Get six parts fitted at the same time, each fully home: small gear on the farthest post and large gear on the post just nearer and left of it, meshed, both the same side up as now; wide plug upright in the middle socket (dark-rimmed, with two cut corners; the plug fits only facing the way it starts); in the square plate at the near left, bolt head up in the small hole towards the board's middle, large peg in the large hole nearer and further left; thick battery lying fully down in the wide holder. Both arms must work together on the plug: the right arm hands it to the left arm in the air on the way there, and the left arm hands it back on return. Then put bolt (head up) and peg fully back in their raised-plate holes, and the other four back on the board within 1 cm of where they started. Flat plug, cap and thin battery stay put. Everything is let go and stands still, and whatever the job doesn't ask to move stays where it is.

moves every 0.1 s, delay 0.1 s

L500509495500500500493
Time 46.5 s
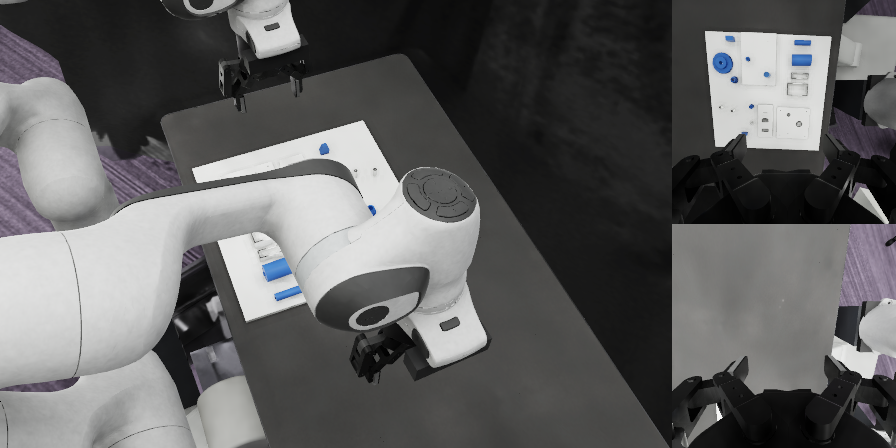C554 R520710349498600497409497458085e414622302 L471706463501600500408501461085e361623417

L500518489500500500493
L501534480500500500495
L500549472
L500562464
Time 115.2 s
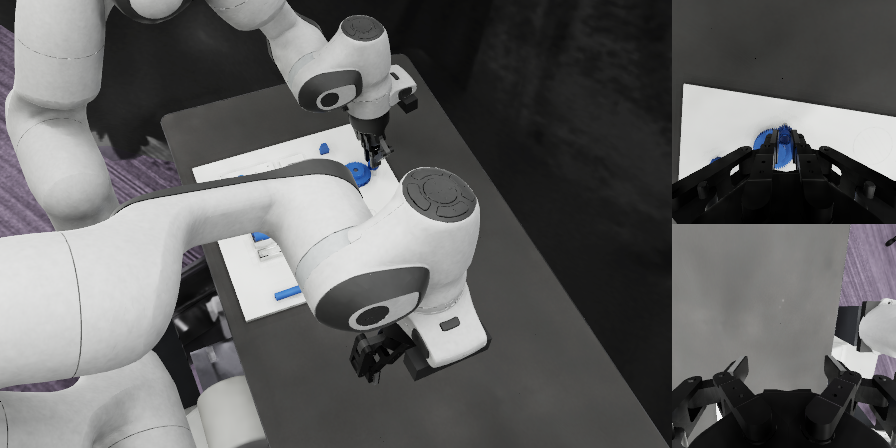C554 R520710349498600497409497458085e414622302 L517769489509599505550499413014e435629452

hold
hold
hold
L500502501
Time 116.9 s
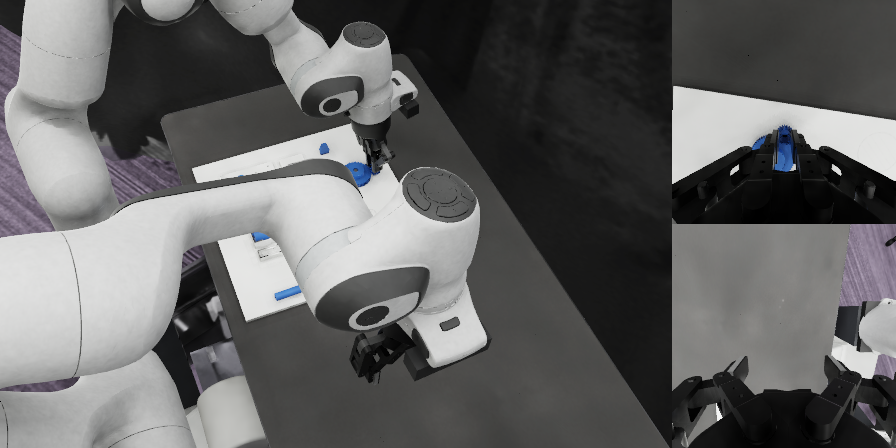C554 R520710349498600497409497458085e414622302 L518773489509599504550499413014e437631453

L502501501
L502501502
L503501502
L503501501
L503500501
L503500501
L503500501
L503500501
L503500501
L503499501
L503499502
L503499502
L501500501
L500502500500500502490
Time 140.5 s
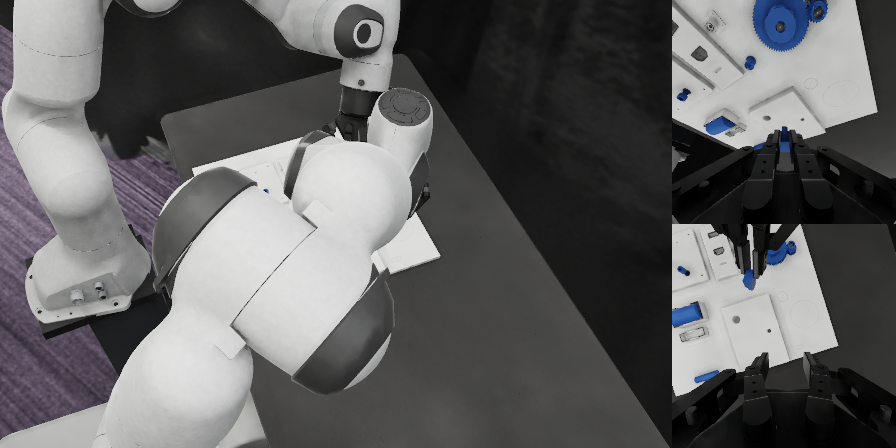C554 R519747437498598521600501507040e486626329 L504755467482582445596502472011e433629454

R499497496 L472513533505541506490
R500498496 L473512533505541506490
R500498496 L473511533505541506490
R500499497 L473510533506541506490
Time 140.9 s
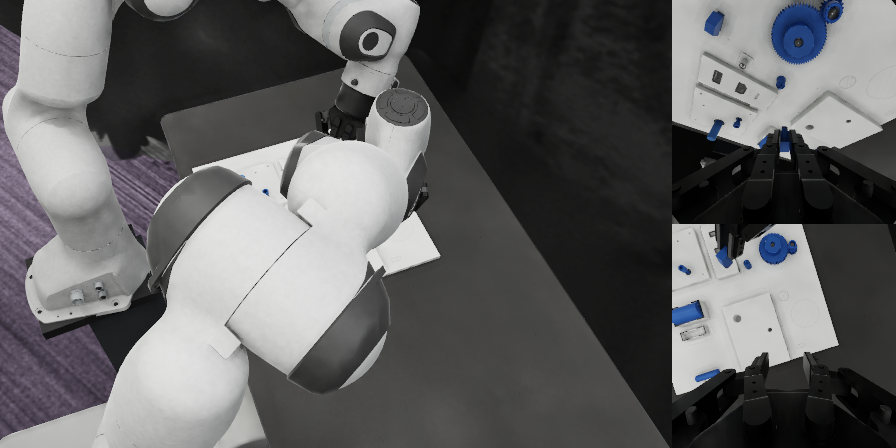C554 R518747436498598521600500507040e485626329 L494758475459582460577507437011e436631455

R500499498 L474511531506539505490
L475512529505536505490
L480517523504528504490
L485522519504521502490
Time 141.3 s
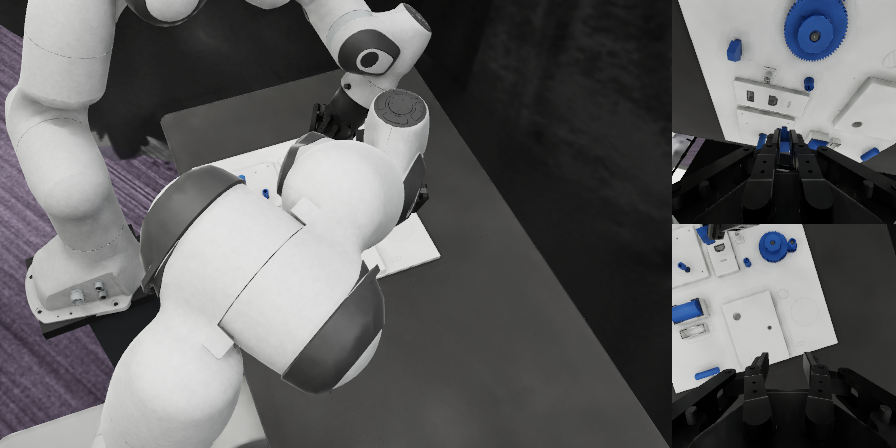C554 R518746435499598521600500508040e484625329 L486760482445581481548513413011e438632454

L492525515504514501490
L496526512504509500490
L499523511503506499490
L501521510503504499490
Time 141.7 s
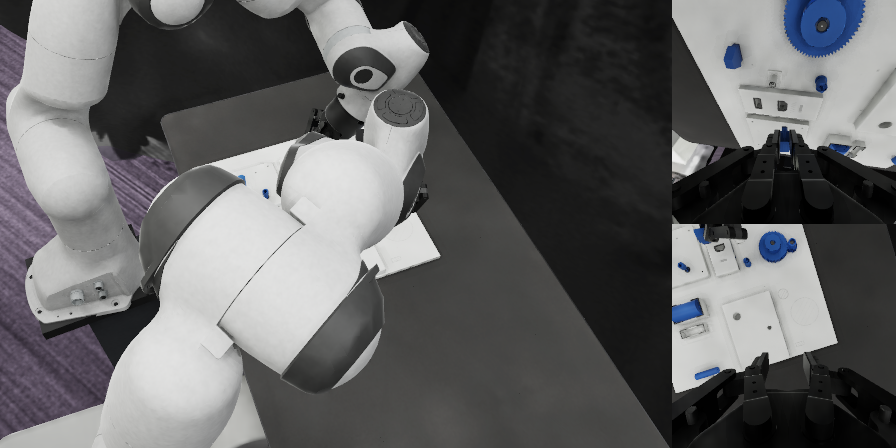C554 R518746435499598521600500508040e484625329 L483765484441580488537514408011e440633454

L502518510504504499490
L502516510504503499490
L503513510504503499490
L503510510504503499490
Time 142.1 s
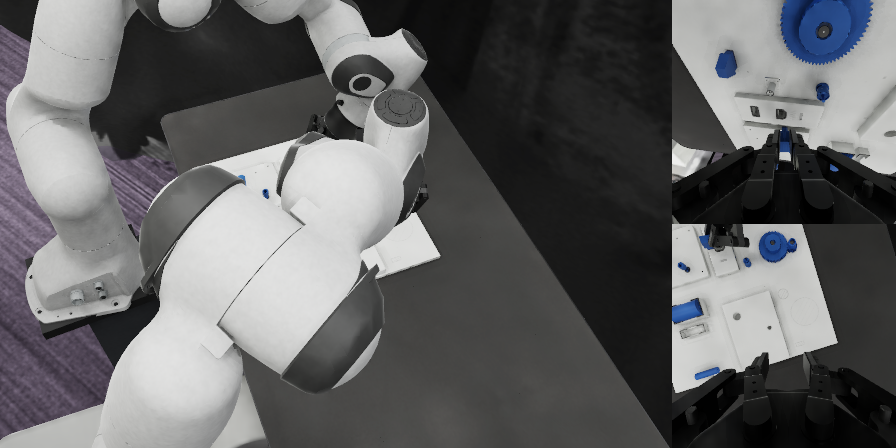C554 R518746435499598521600500508040e484625329 L482769484441580488537513408011e442634455

L503508510504503499490
L503507510504503499490
L503506510504503499490
L503506507503503500490
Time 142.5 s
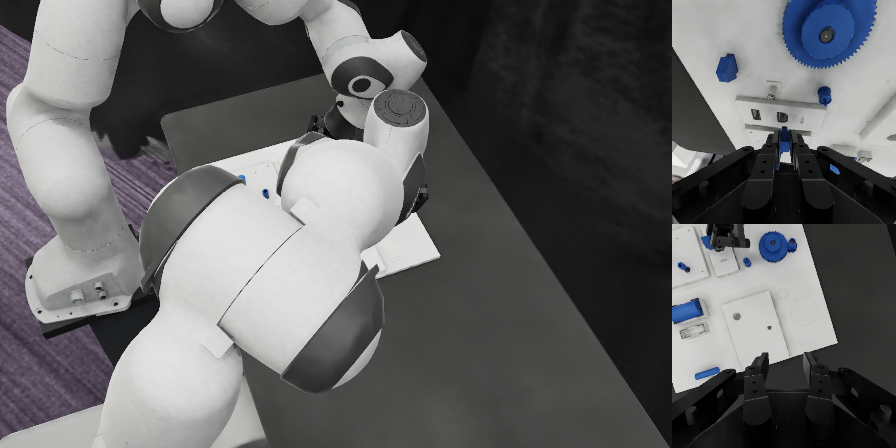C554 R518746435499598521600500508040e484625329 L483770485441580489536514408011e442635455

L502504504
L501502502
L501501501
L501499501
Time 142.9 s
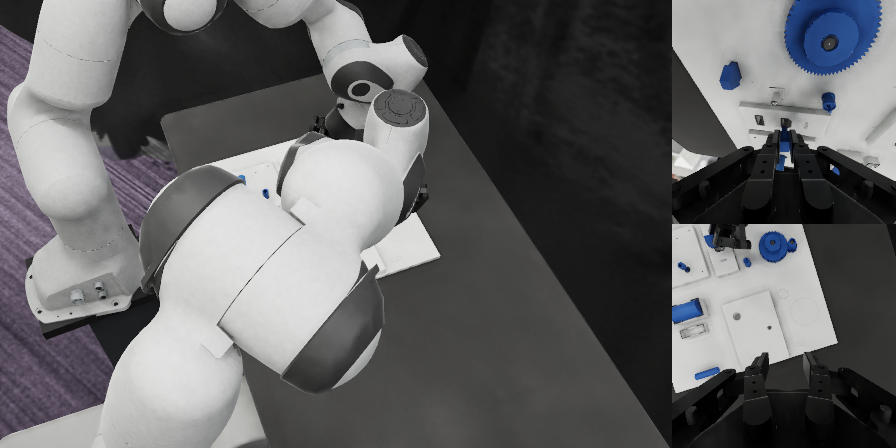C554 R518746435499598521600500508040e484625329 L483771486441580492534516407011e443635455

L501499501
hold
hold
hold
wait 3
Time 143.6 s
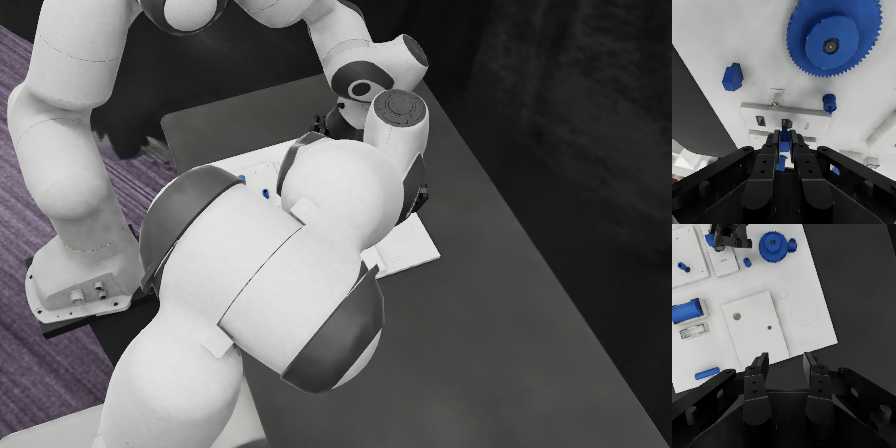C554 R518746435499598521600500508040e484625329 L483771486441581493534516407011e443635455

hold
L501502500
L501505501
L501507501
L501508501
L502509501
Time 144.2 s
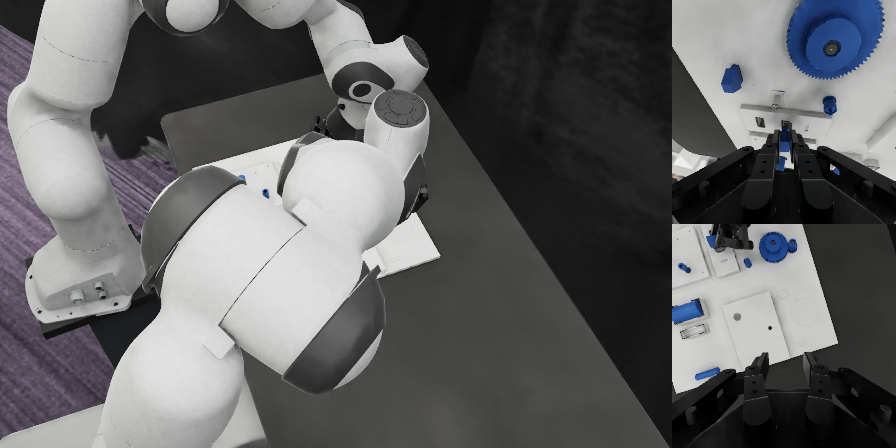C554 R518746435498598521600500508040e484625329 L483772486441580492534516407011e444636455

L503509501
L504508502
L504507503
L504508500
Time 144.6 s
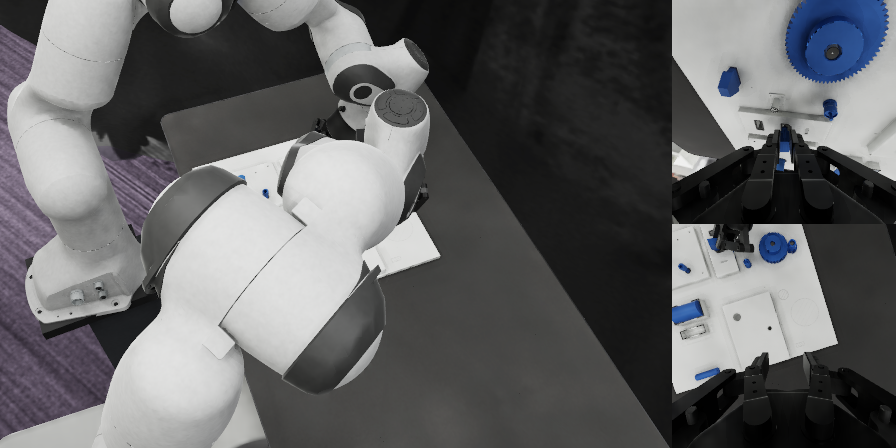C554 R518746435498598521600500507040e484625329 L483773486441580492534516407011e444637455

L503508498
L505508500
L506508502
L506509499
L505509496
L506509498
L507509500
L506509499
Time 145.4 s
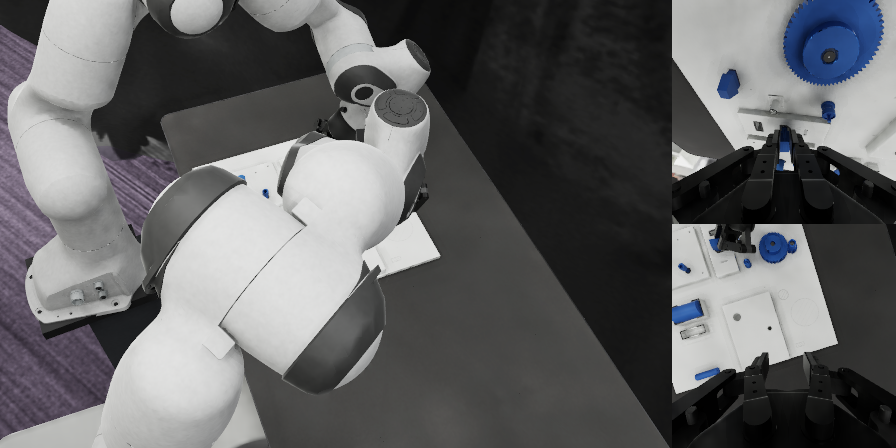C554 R518746435498598521600500508040e484625329 L484774486441580493534517407011e445637455

L505507499
L505505498
L505504498
L505504498
L505504498
L505504498
L505504498
L505504498
L505504498
L501504499499499495490
L498505500498499492490
L497505500496499489490
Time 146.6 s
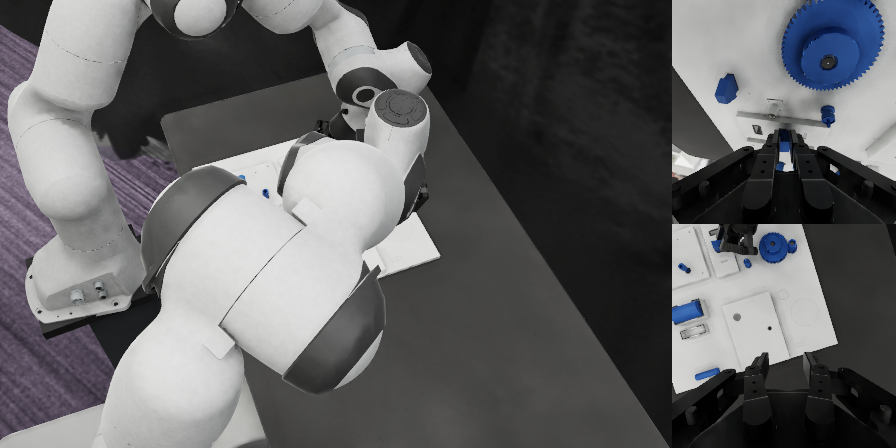C554 R518746435498598521600500508040e484625329 L484775486440580493534517407011e445638456

L496505501495500487490
L495506501494500485490
L495506501493500485490
L494506502493500484490
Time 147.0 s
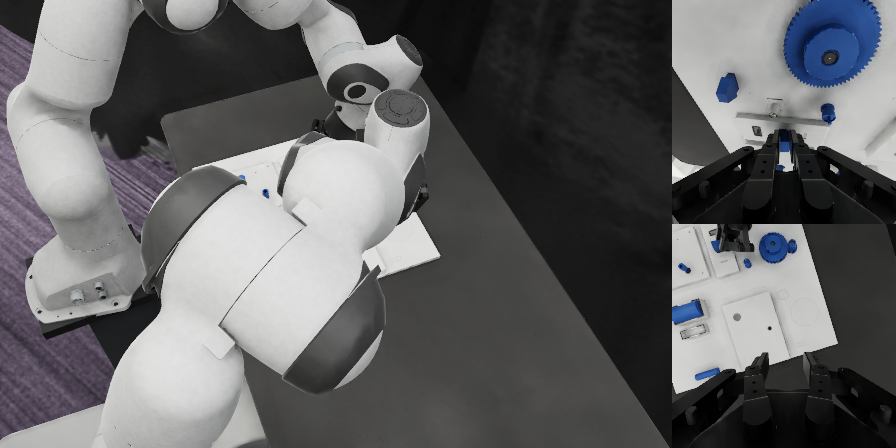C554 R518746435498598521600500508040e484625329 L484775487446584490535512407011e443635456

L494507502493500484490
L494507502495501488490
L494507502496501491490
L496506501497501494490
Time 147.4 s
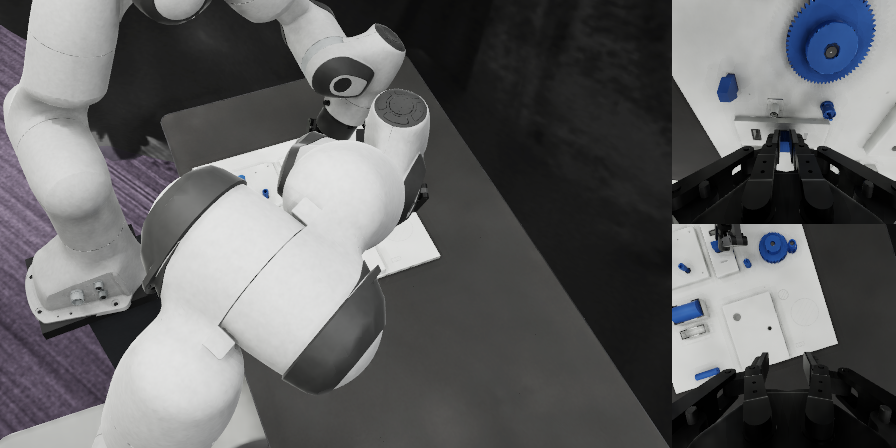C554 R518746435498598521600500508040e484625329 L483775487455588486537504407011e439633456

L497504500498501495490
L498504500498501495490
L498504500498501495490
L498504500498501495490
L498504500498501495490
L498503500498501495490
L498503500498501495490
L498503500498501495490
L498503500498501495490
L499501500499500498525
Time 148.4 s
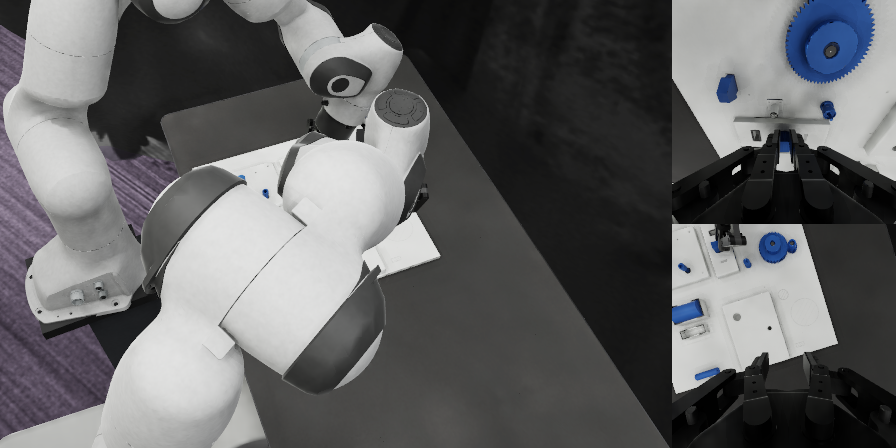C554 R518746435498598521600500508040e484625329 L483775487456589486536504407011e438633456

L500498500500500500525
L500497500500500500525
L499497499500500500517
L498496499499500498508
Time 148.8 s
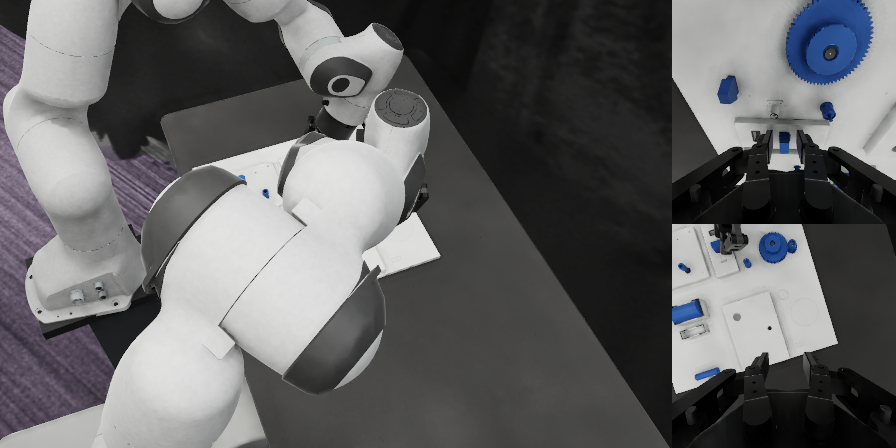C554 R518746435498598521600500508040e484625329 L484775487456589486536504407028e438633456

L496496499497501496500
L496496499497501496500
L495495498497501497500
L494495497497500497500
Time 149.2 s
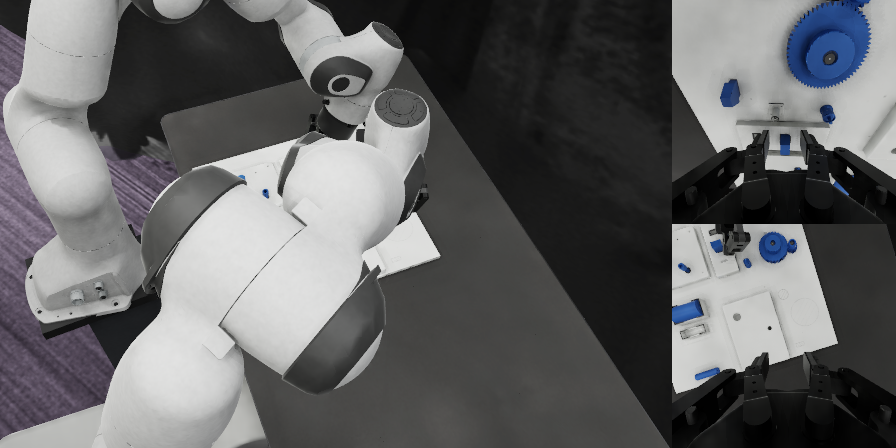C554 R518746435498598521600500508040e484625329 L484775488457589487536504407036e438632456

L494495496497501497500
L494496495497500497500
L495496495
L496498496
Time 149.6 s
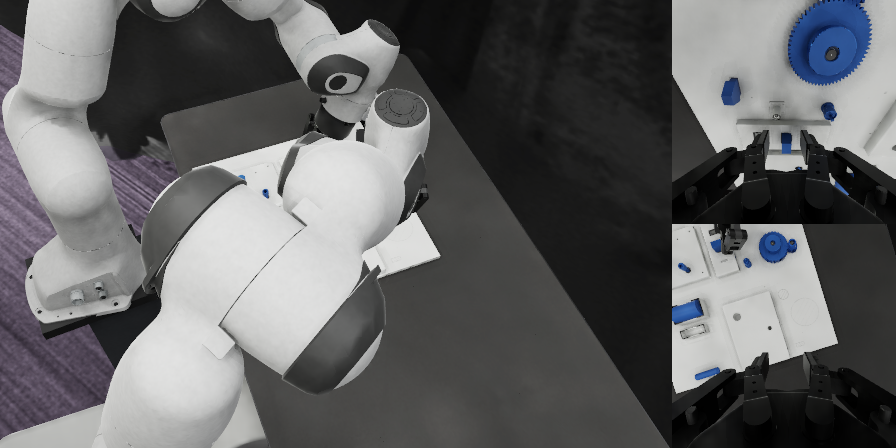C554 R518746435498598521600500508040e484625329 L484775488459590485536501407036e437632456

L499500497
L500502498
L501503499
L501503500
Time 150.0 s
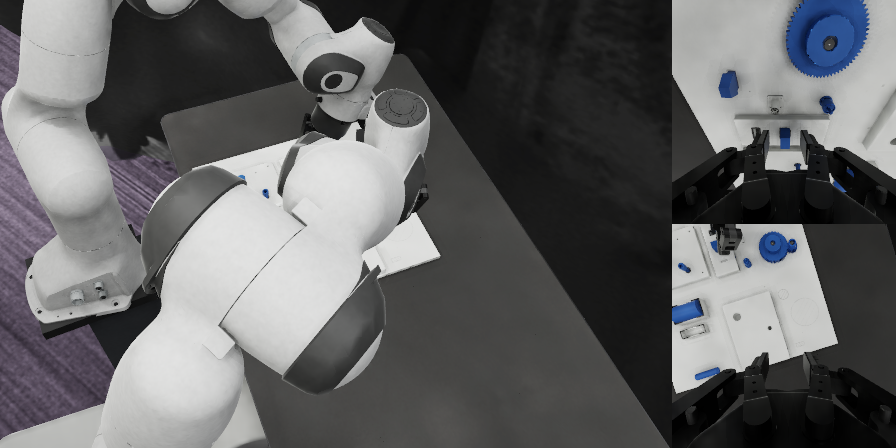C554 R518746435498598521600500508040e484625329 L483774487460590485536500407036e436631456

L502503500
L502502500
L502502500
L502502501
L501502501
L501502501
L501502501
L501502501
L501502501
L501502501
L502502501
L502501501
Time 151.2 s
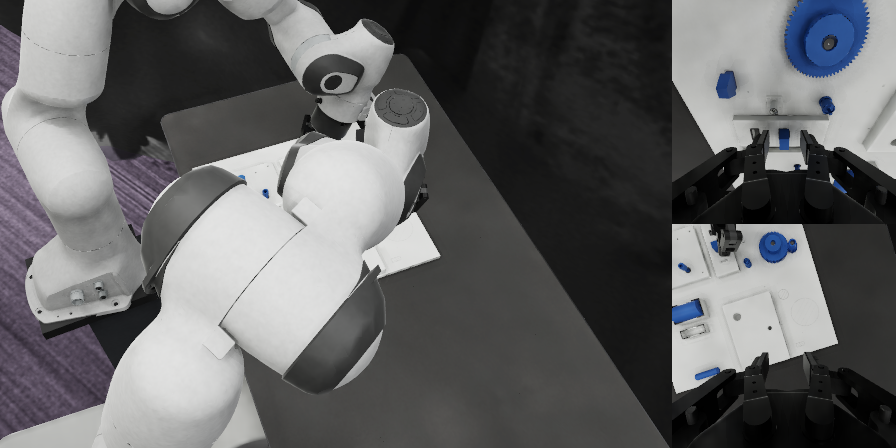C554 R518746435498598521600500508040e484625329 L482775487460590484536500407036e436631456

L502500501
L502500501
hold
hold
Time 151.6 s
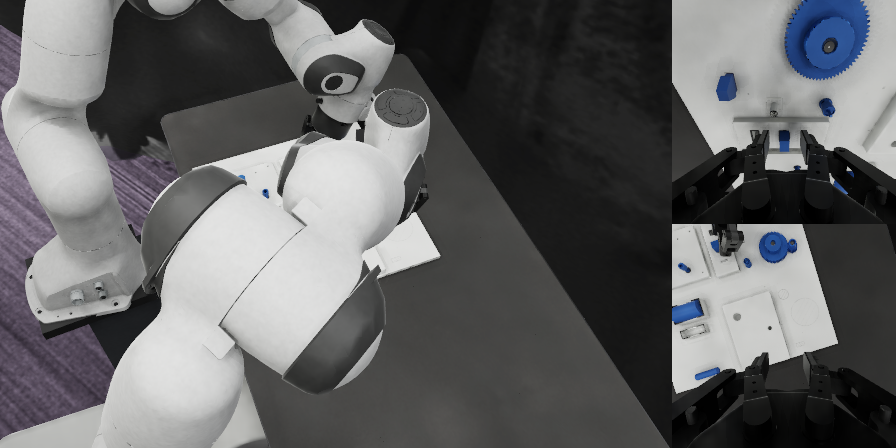C554 R518746435498598521600500508040e484625329 L483775487460590484536500407036e436631456

hold
hold
hold
L499499500500500501464
L499499500500500501464
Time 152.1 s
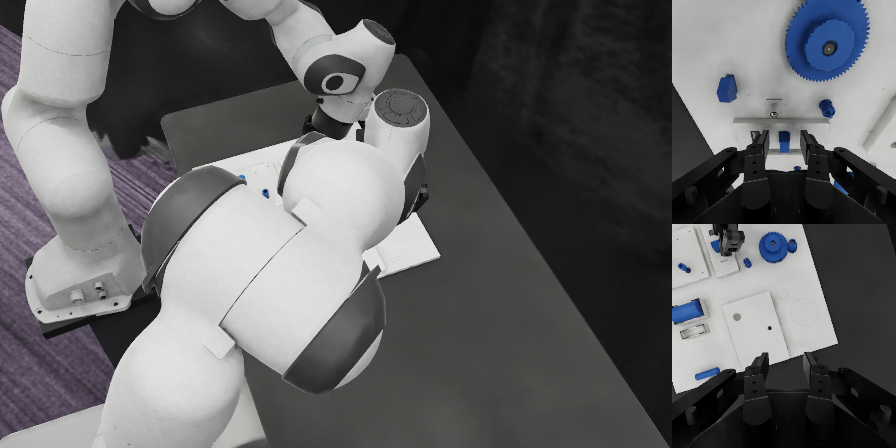C554 R518746435498598521600500508040e484625329 L483775487460590484536500407034e437631456

L499499500500500501467
L499499500500500501476
L499499499500500501485
L499499499500500501489
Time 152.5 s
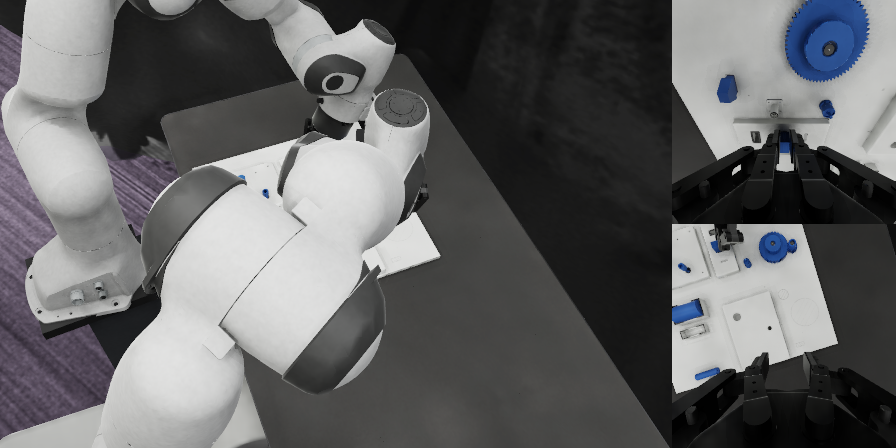C554 R518746435498598521600500508040e484625329 L483775487460590484536500407011e437631456

L498493499500500501489
L497487498500500501489
L497479498
L497472498
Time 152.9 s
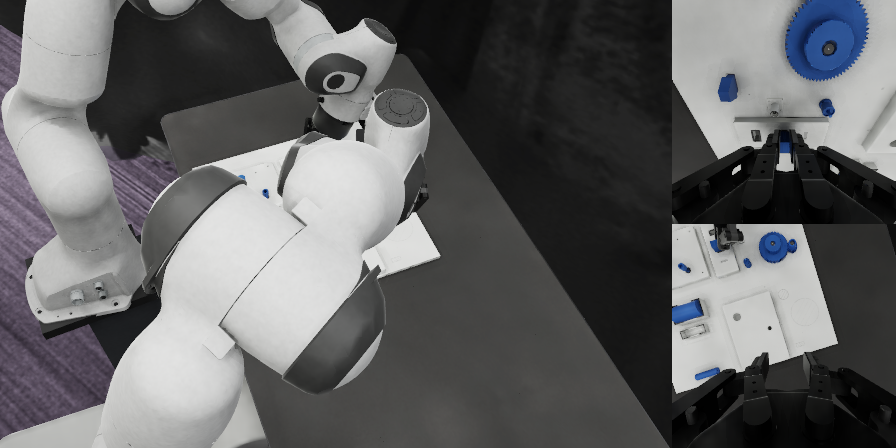C554 R518746435498598521600500508040e484625329 L483774487459590484536500407011e436631456

L497461498
L498452498
L511459490499486499490
L523468481497473500490
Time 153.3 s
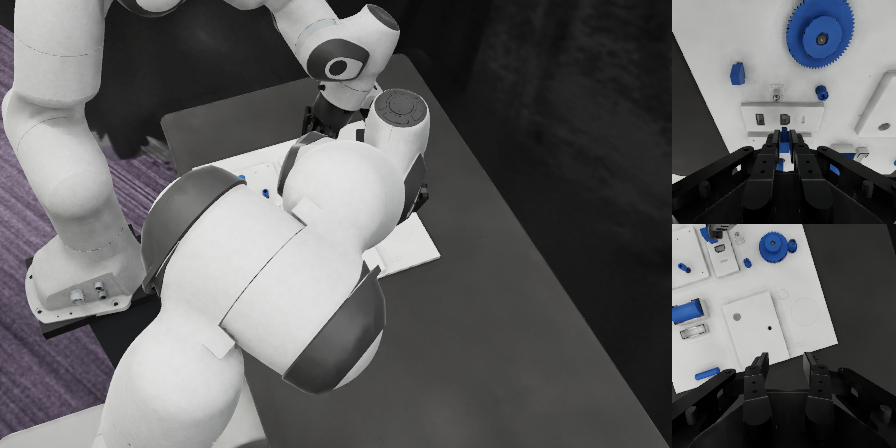C554 R518746435498598521600500508040e484625329 L483767487458589484537501407011e433629454

L532480474496461501490
L537489471495455503490
L539494470495451505490
L540496471494450506490
